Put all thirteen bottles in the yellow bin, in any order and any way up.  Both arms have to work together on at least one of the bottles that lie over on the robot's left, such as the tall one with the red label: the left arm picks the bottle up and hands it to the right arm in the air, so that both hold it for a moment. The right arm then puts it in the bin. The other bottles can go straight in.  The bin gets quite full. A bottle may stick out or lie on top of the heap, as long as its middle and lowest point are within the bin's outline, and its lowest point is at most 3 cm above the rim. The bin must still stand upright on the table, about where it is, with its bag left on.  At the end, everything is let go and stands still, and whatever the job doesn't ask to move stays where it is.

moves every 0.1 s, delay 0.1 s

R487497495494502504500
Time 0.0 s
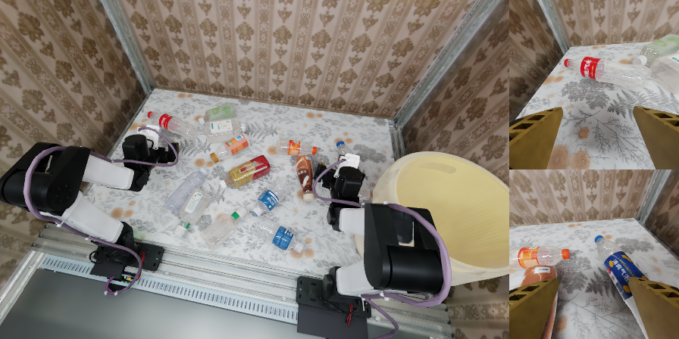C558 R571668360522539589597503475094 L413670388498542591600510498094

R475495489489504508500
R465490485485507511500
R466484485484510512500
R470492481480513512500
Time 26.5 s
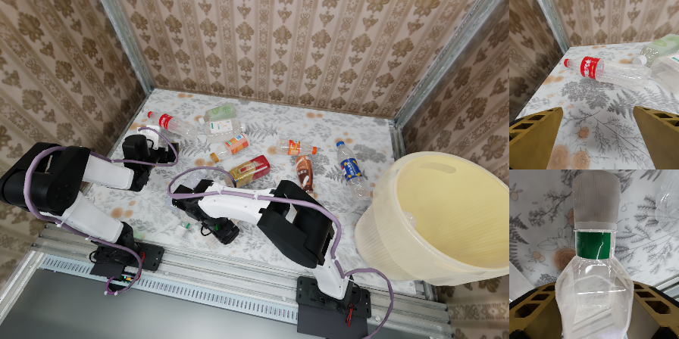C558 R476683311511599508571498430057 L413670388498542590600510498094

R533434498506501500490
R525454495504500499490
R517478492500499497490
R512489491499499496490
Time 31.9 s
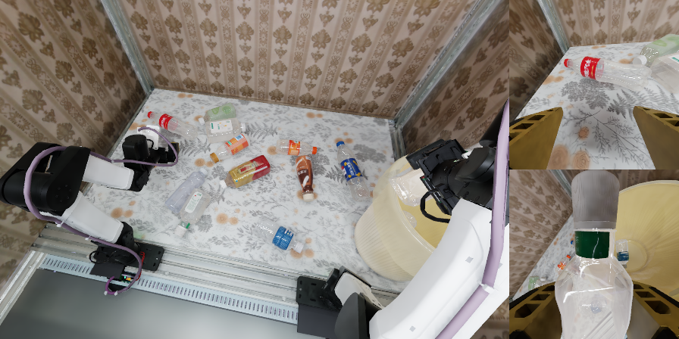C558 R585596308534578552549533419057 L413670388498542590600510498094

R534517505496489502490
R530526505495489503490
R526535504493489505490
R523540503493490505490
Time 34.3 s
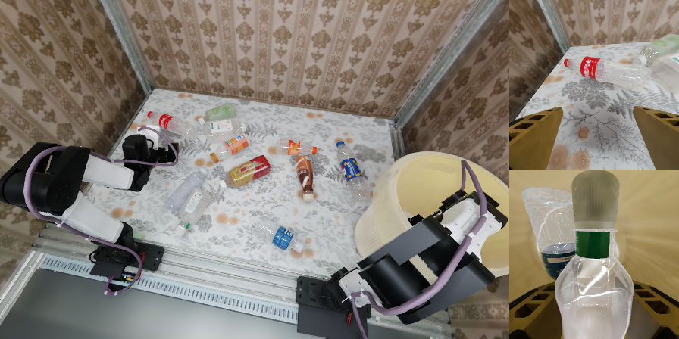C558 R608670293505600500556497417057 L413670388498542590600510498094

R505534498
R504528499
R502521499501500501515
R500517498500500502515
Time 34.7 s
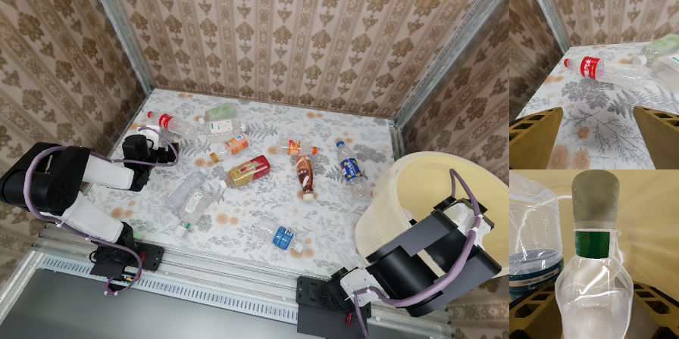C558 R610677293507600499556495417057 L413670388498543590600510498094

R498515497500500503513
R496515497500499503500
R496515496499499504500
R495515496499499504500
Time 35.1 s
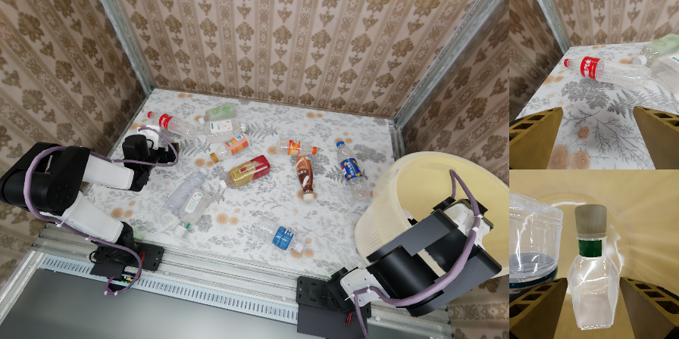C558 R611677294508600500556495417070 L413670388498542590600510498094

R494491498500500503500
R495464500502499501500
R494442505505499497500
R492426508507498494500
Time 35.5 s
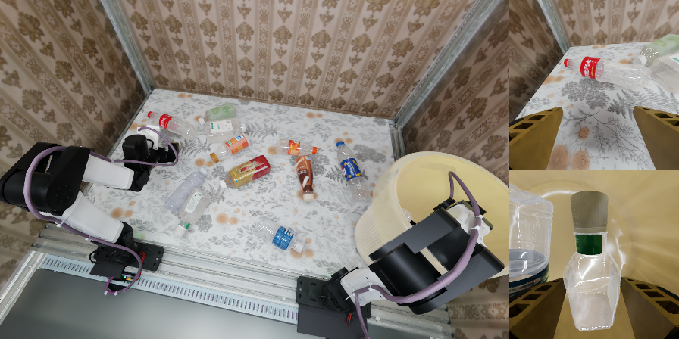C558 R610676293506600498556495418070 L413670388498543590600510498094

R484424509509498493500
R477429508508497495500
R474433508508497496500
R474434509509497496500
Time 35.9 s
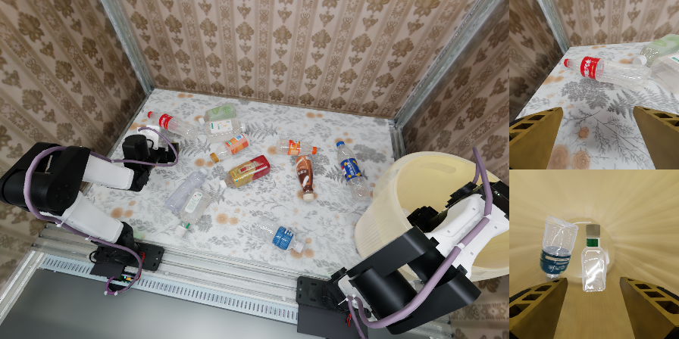C558 R611654296519598506558494419070 L413670388498543590600510498094

R474433509511498495500
R474432510511498494500
R473433509512498494500
R474433509512498494500
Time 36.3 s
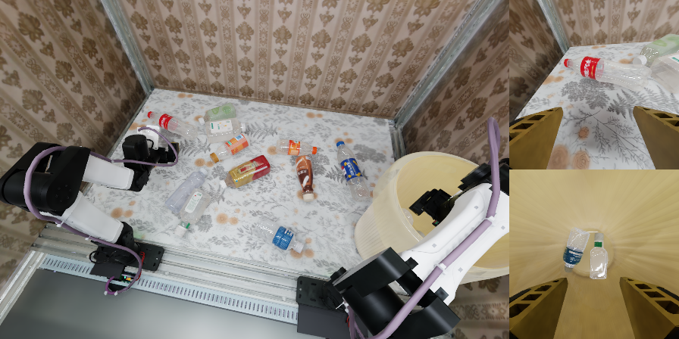C558 R607634299527595515561495421070 L413670388498543590600510498094

R478454505509499497500
R482474502506500500500
R485490499503500502500
R487493500503500502500
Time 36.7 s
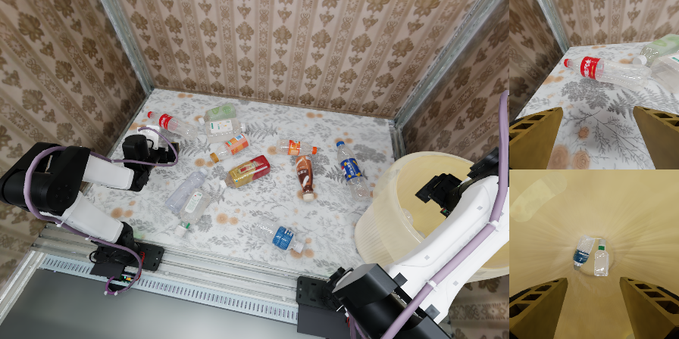C558 R604622301532593521562497421070 L413670388498543590600510498094

R490492501504500501500
R491491502504500500500
R493491501504500499500
R494491501504500499500
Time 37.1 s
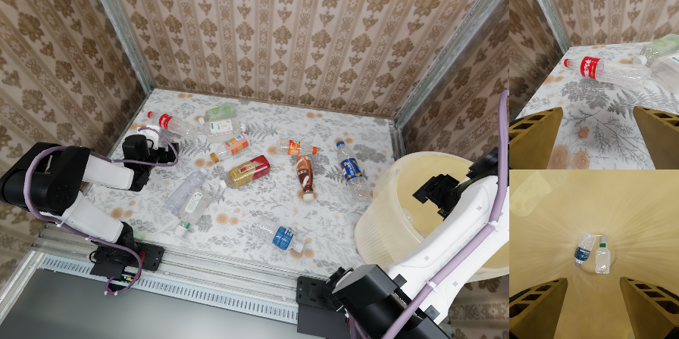C558 R602622301530593521561498421070 L413670388498543590600510498094

R497494501
R499498501
hold
hold
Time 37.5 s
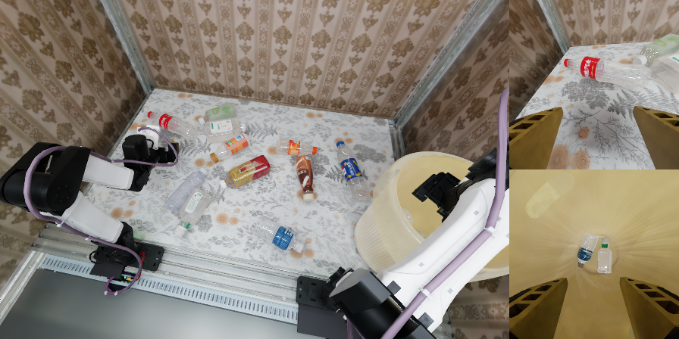C558 R601620301531592524561500421070 L413670388498543590600510498094

hold
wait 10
R496483502504493498523
R491466503509486495523
R481455506511479493513
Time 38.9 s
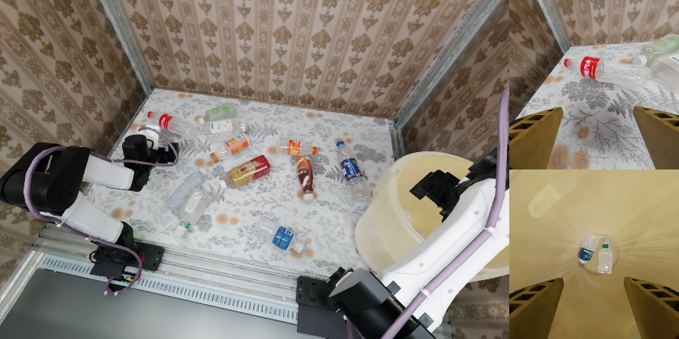C558 R600618301531591527563501423087 L413670388498543590600510498094

R472456507510476491500
R461470509506473491500
R455478508504472490500
R452486508502471490500
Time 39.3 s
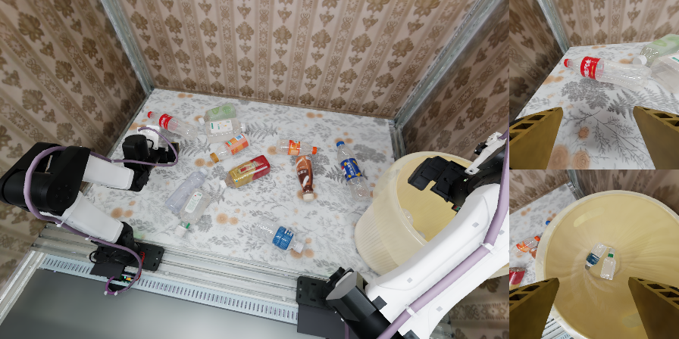C558 R594607304531585542579502438093 L413670388498543590600510498094

R455490506500473489500
R458496505498474489500
R462502503496476489500
R467507500494479488500
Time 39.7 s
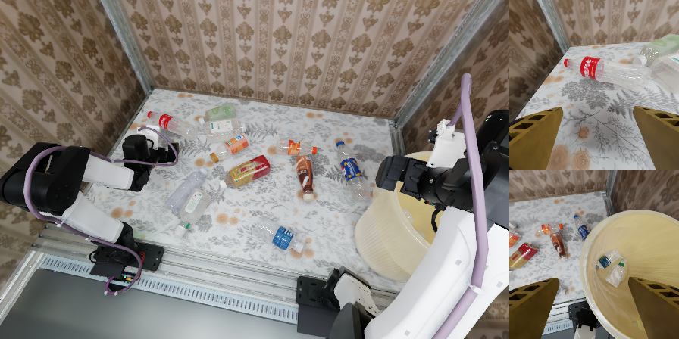C558 R577603309523581555595495468093 L413670388498543590600510498094

R470509500494480487500
R472510500494482487500
R475511499495483488500
R476515499494484488500
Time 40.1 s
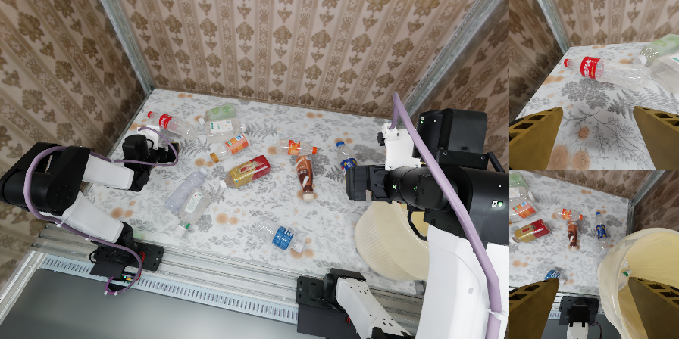C558 R563605311513581557599484501093 L413670388498543590600510498094

R476518499494485489500
R477524498493485490500
R479528498492486491500
R482532498491488492500
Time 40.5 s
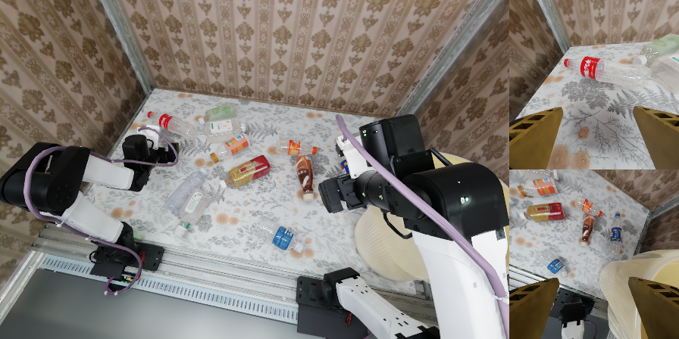C558 R551612310506585552593477527093 L413670388498543590600510498094

R481533499492487494500
R482534500492488496500
R480534502493487497500
R477534503493485499500
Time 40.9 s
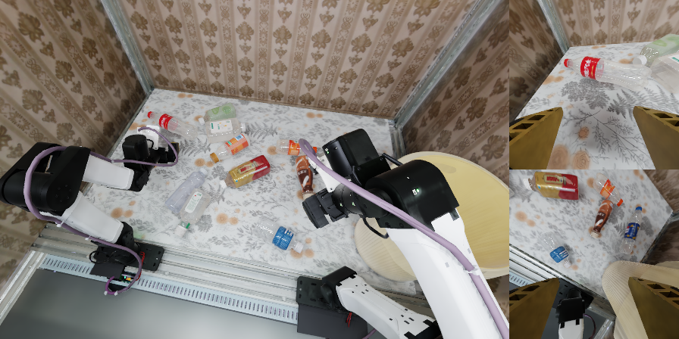C558 R544623308504591541586476544093 L413670388498543590600510498094

R474535503493483500500
R473537503492483501500
R471538503492483501500
R471538503491482502500
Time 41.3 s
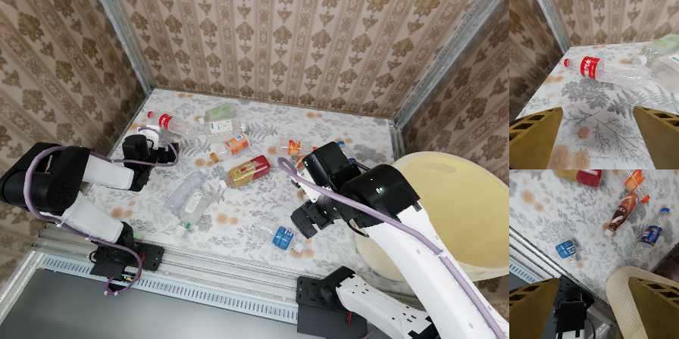C558 R538635306499595532578481559093 L413670388498543590600510498094

R471538502491482502500
R471539502491482502500
R471538501491482502500
R474533500493484503500
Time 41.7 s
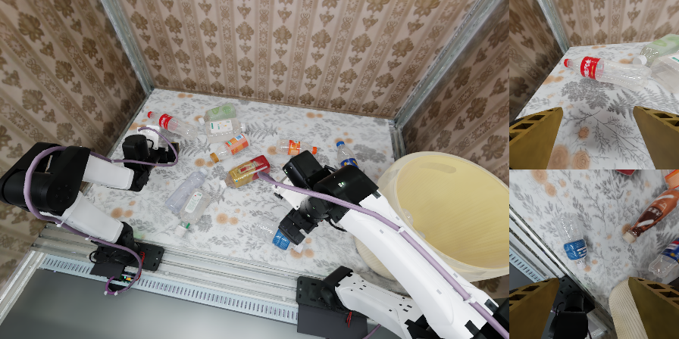C558 R531648306496598520567488573093 L413670388498543590600510498094

R481523501496488503500
R484520501496490502500
R485518500496491502500
R486519499495491501500
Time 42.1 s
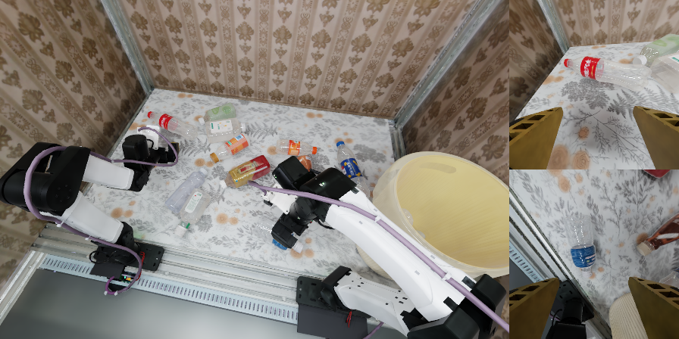C558 R526655306492599514559493581093 L413670388498543590600510498094

R489518498495492500500
R491515498496493500500
R492514498497493500500
R493514497496494500500
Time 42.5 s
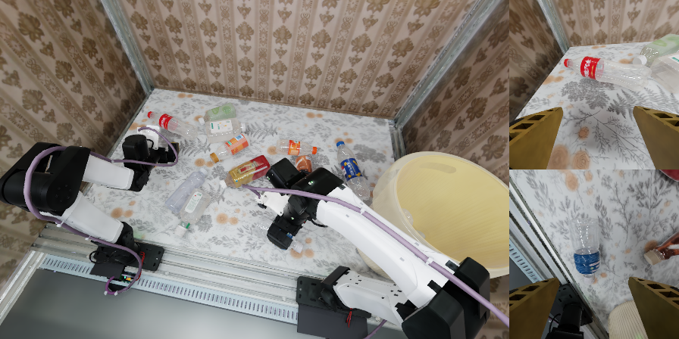C558 R523659306491599510554497584093 L413670388498543590600510498094

R493513497496494500500
R494513497496494500500
R495512496497495500500
R497509496497496500500
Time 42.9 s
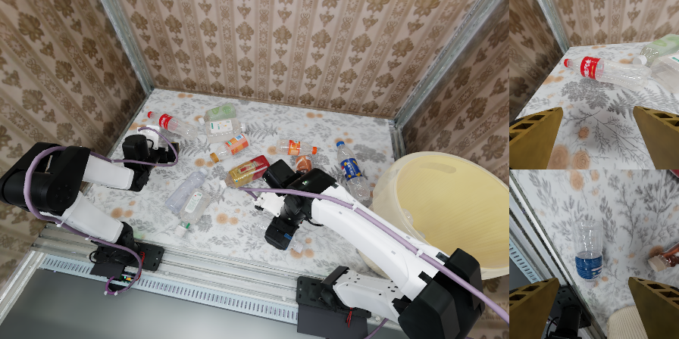C558 R521661306491599507550498586093 L413670388498543590600510498094

R498507497498497500500
R499506497498498500500
R499506497498498500500
R500506496497498499500
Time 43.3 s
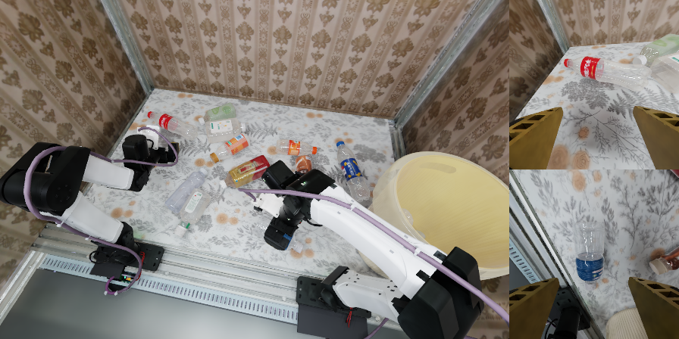C558 R521662306490599507549499587093 L413670388498543590600510498094

R500505497498498499500
R500503498
R500501498
hold
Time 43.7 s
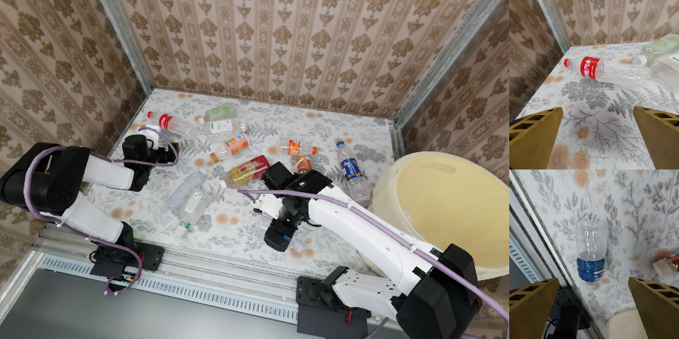C558 R521663305491599505548500588093 L413670388498543590600510498094

hold
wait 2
R498515500
R496530501
R495541501
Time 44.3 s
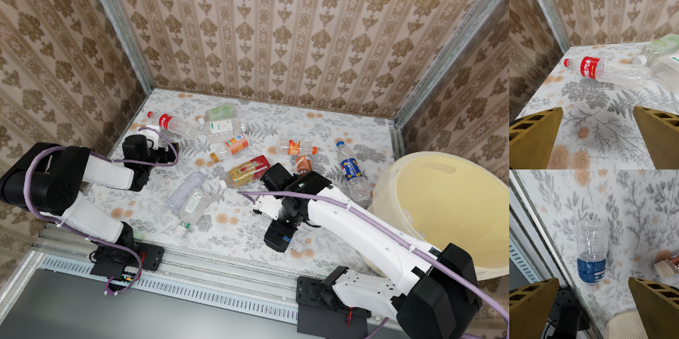C558 R521666304491599504547501588093 L413670388498543590600510498094

R493543506
R490541510503501503500
R490533512504501504500
R490521511504501504500
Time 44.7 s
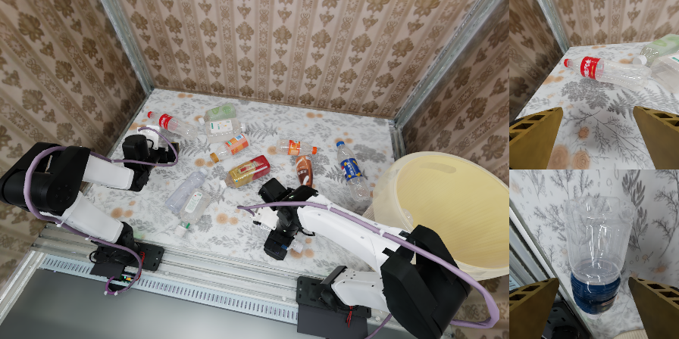C558 R521681303493600501546502589093 L413670388498543590600510498094

R490510511504501504500
R492504509504502503500
R495502506502502502500
R498501503
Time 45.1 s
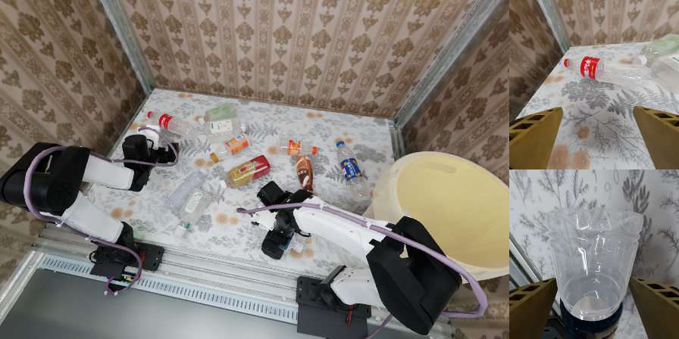C558 R519685305491599504545501589093 L413670388498543590600510498094

R499501502
hold
hold
R500501501500502500460
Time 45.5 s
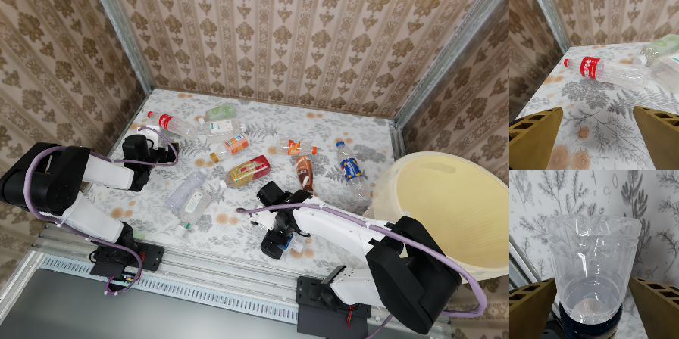C558 R519685305490599504546501589093 L413670388498543590600510498094

R500500500500501500460
R500500500500501500460
R501500500500500500460
R501500500500500500460
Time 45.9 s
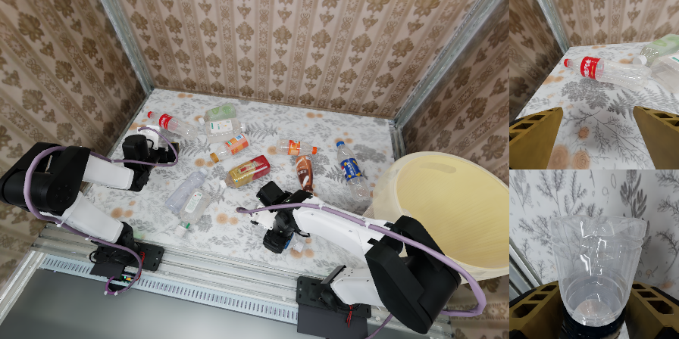C558 R518685305490599504547501588060 L413670388498543590600510498094

R501500500500500500460
R501500500500500500460
R503475500501501500490
R506451500502503500490
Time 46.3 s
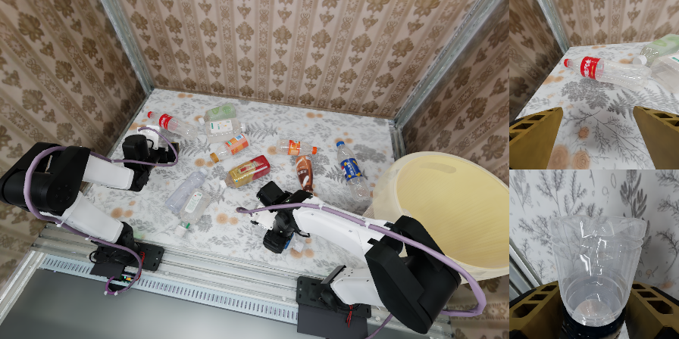C558 R518685305490599504547501588060 L413670388498543590600510498094

R514431503505508501490
R521421506509514502490
R524446500505512499490
R521473493500508496490
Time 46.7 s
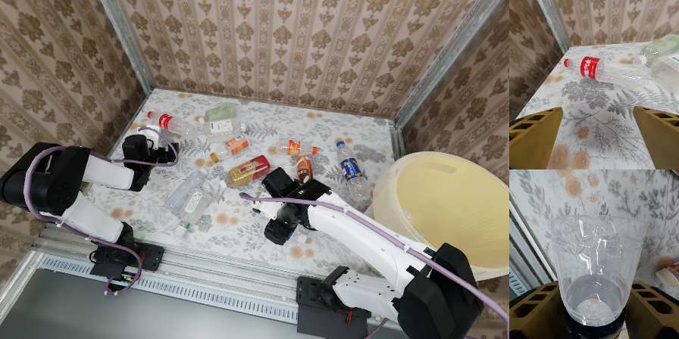C558 R519667308484598513553497585060 L413670388498543590600510498094

R515491492498504494490
R511493497499503495490
R508492501501502496490
R507492502502501497490
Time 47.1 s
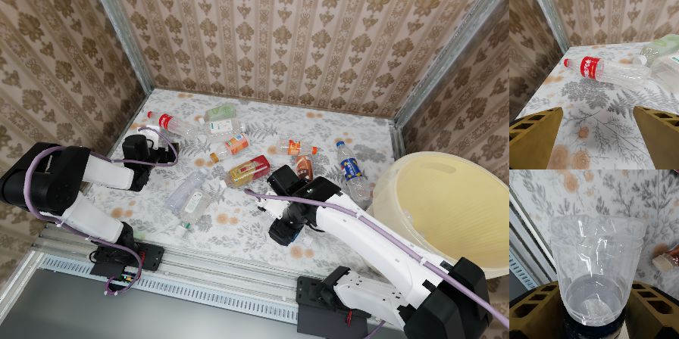C558 R522664306487599511556498583060 L413670388498543590600510498094

R505492503502501498490
R503494503
R501495502
R500497501
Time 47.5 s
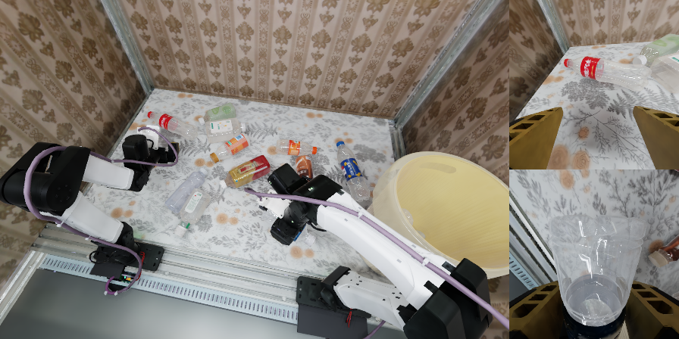C558 R523663306490599511557496582060 L413670388498543590600510498094

hold
hold
hold
R509480503505507502490
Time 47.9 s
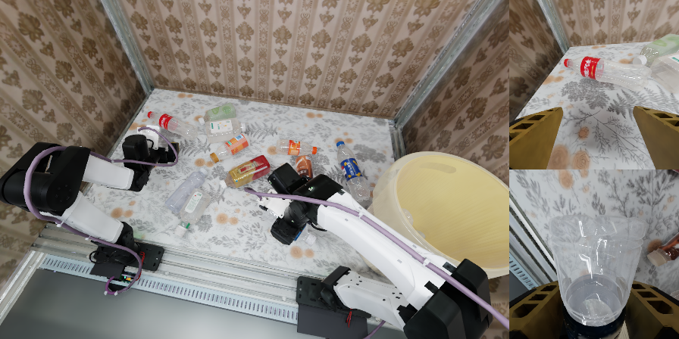C558 R524663306490599512557496582060 L413670388498543590600510498094

R520461505509513502490
R529446507512519502490
R533444505511521501490
R536450501509522500490
